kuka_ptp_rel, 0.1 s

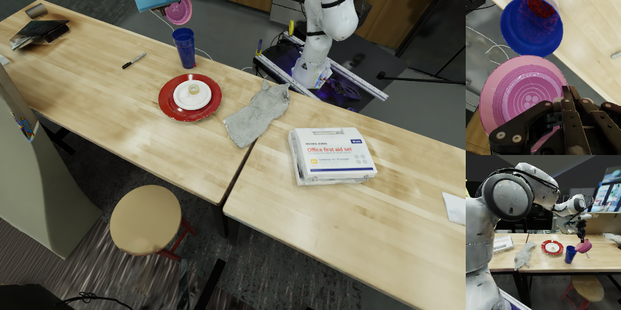R joints -18 17 -17 -89 -20 103 86, 483 -424 224, -27 -33 -90, 89 -45 -11, 4. Camera 875 428 724, -32 -36 -88, -75 66 1

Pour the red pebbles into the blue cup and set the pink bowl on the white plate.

PTP_REL {A1 -0.26, A2 0.30, A3 0.11, A4 0.54, A5 0.34, A6 -0.47, A7 -0.36}
GRIP(0.5)
